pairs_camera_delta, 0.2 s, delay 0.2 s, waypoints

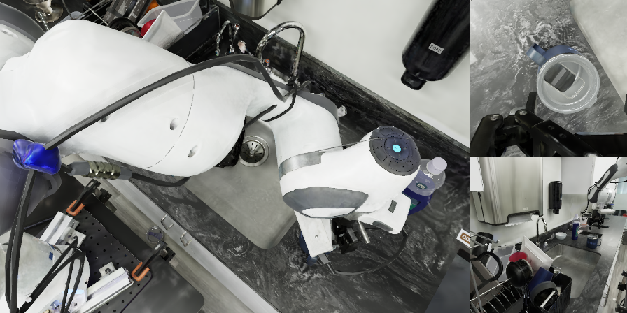R 196 140 744, -2 43 90, -27 -87 42, 88. Camera 899, 0 -45 -89

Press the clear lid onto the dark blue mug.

position x=-25 y=-25 z=-57 rotation rx=-1.0 ry=+0.1 rz=+0.5
